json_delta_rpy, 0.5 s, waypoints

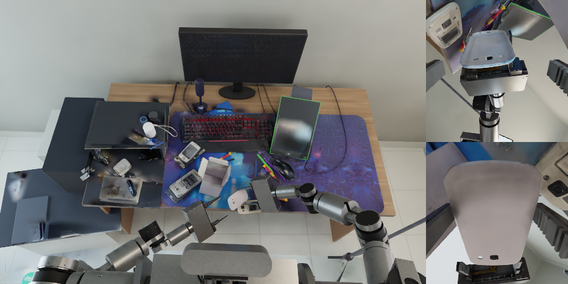R 430 -82 72, 9 80 -60, -71 -37 -60, 61. L 368 10 101, 61 -78 -15, 63 36 69, 78. Camera -44 12 1402, 48 3 -87, 4 -100 -1

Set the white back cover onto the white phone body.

{"right": {"position": {"x": -6.7, "y": -24.7, "z": -6.5}, "rotation": {"roll": -11.6, "pitch": 7.1, "yaw": -8.7}, "grip": 0.74}, "left": {"rotation": {"roll": 0.0, "pitch": 0.1, "yaw": 0.0}}}
